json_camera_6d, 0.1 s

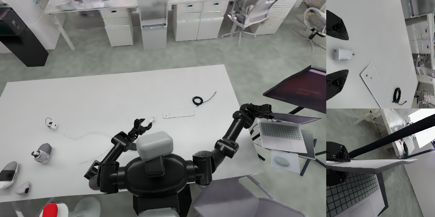R 823 57 1242, 92 24 31, -19 96 -20, 4. L -132 109 1431, 43 -43 79, 87 43 -24, 62. Camera 1415, -2 -48 -88
{"right": {"position": [0.823, 0.057, 1.242], "rotation": [0.344, -0.131, -0.930, -0.187, 0.961, -0.204], "gripper": 0.004}, "left": {"position": [-0.132, 0.109, 1.431], "rotation": [0.234, -0.795, -0.559, 0.870, 0.428, -0.245], "gripper": 0.062}}

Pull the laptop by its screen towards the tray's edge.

{"right": {"position": [0.813, 0.059, 1.241], "rotation": [0.339, -0.125, -0.933, -0.203, 0.958, -0.202], "gripper": 0.000}, "left": {"position": [-0.131, 0.109, 1.431], "rotation": [0.235, -0.796, -0.558, 0.870, 0.428, -0.244], "gripper": 0.062}}
